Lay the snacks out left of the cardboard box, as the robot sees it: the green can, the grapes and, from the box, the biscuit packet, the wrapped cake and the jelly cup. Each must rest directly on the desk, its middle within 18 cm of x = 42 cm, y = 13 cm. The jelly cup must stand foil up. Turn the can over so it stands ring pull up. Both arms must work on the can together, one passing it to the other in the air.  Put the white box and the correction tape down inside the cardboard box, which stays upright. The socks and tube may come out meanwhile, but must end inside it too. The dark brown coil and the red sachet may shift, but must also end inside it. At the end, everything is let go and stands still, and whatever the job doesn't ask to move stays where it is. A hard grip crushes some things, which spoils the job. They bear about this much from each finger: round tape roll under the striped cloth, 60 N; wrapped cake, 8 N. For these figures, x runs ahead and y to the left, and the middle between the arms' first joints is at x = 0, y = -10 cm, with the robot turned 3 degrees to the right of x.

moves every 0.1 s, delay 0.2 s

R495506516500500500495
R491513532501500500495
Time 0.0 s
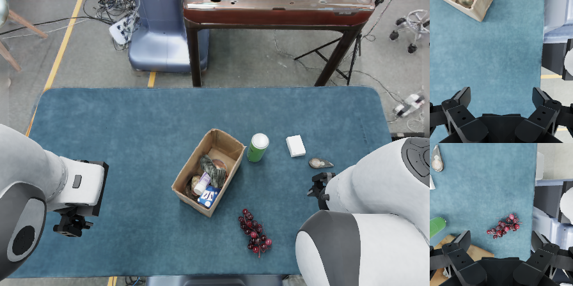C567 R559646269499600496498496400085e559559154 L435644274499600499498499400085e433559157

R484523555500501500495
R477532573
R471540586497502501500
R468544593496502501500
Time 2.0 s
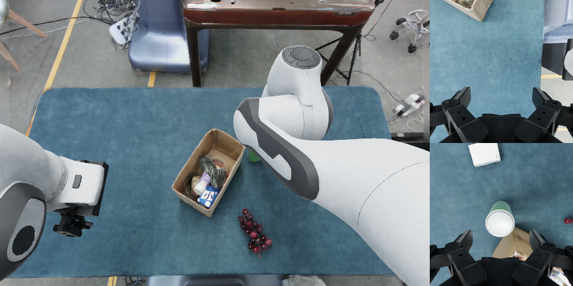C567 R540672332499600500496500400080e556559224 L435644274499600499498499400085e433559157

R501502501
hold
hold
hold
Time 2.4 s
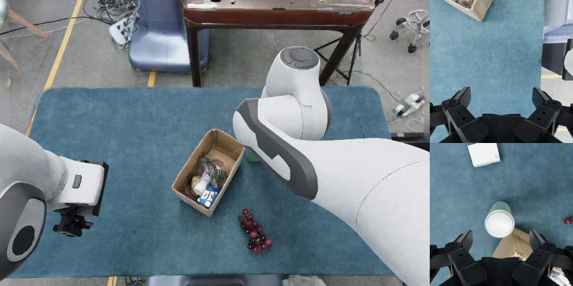C567 R540673332500600500496500400080e556559225 L435644274499600499498499400085e433559157

hold
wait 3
R500516500
R499532501
R498545501
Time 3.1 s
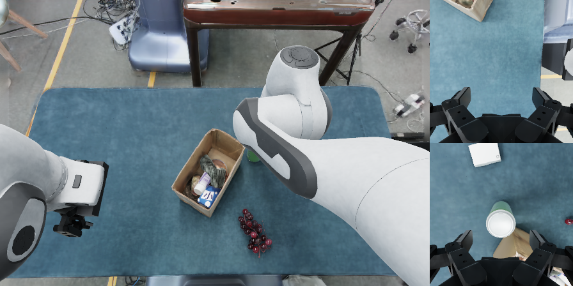C567 R540673332500600500496500400080e556560226 L435644274499600499498499400085e433559157

R498552502
R498549500
R498541499
R499524498
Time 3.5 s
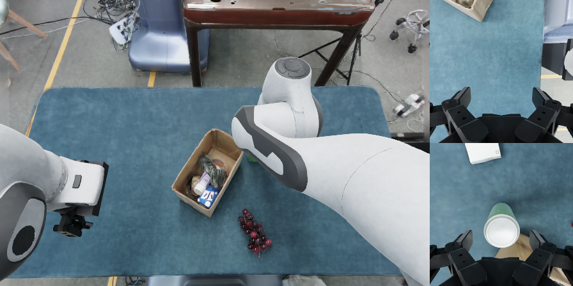C567 R540684333500600499496499400080e556563231 L435644274499600499498499400085e433559157

R499511498
R500501498
R500497498
R500497498
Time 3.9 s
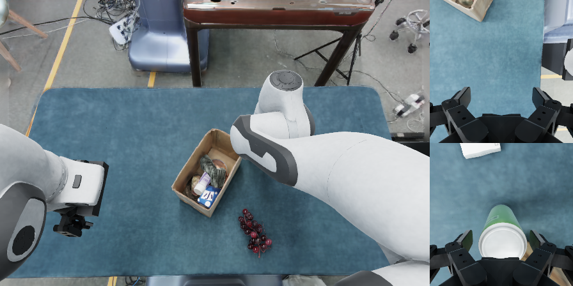C567 R540693333500600498496498400080e555566236 L435644274499600499498499400085e433559157

R500497498
R500497497502500500460
R500497495501500500460
R500497494501500500460
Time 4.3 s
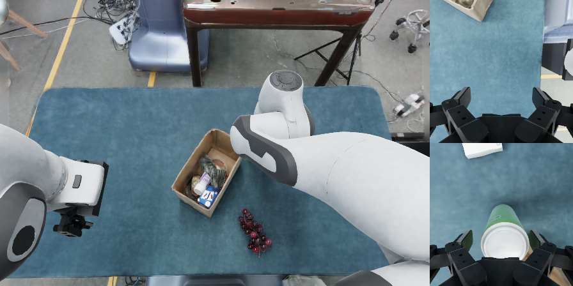C567 R540693334500600499496499400079e555566236 L435644274499600499498499400085e433559157

R501496495500500500460
R501496497500500500460
R501496499500500500460
R500496500500500500460
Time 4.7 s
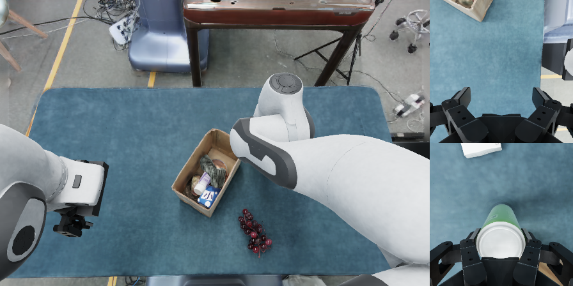C567 R540693332500600500496500400054e555565235 L435644274499600499498499400085e433559157

R500496501
R499497501
R499498501
hold
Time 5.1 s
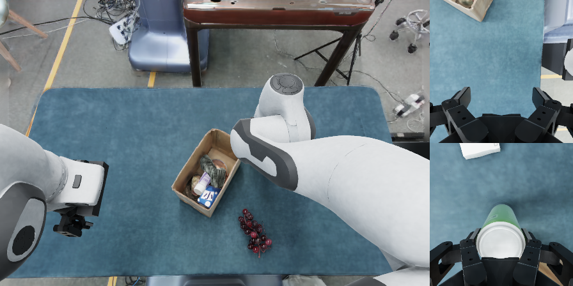C567 R540693332500600500496500400054e555565235 L435644274499600499498499400085e433559157

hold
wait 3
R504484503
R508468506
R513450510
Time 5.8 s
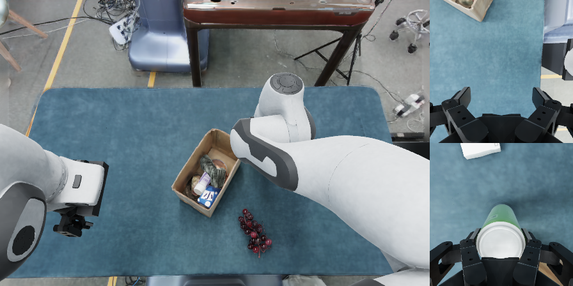C567 R540692332500600500496500400054e555564233 L435644274499600499498499400085e433559157

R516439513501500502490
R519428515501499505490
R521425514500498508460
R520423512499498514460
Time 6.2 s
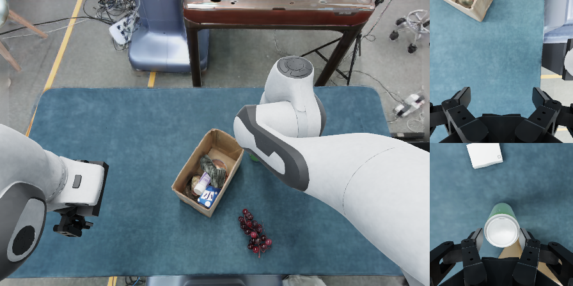C567 R544675335501600501495501400042e556561228 L435644274499600499498499400085e433559157

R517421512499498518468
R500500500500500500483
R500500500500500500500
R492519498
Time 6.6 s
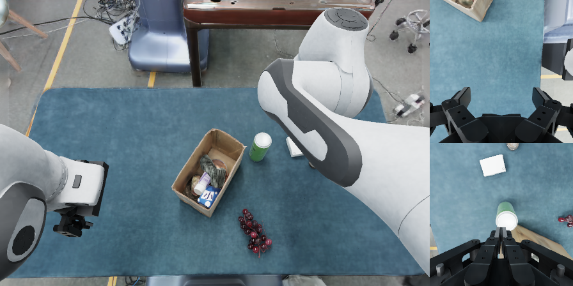C567 R550653336494600501494500400002e558557221 L435644274499600499498499400085e433559157

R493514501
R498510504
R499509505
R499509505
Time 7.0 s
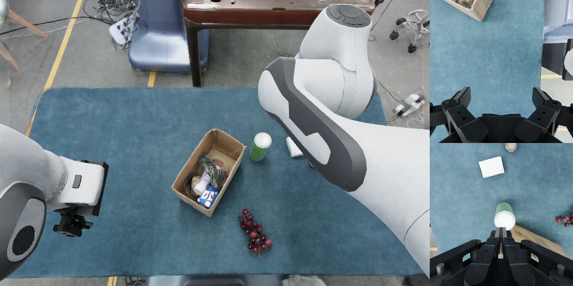C567 R549653335495600500494500400001e558557220 L435644274499600499498499400085e433559157

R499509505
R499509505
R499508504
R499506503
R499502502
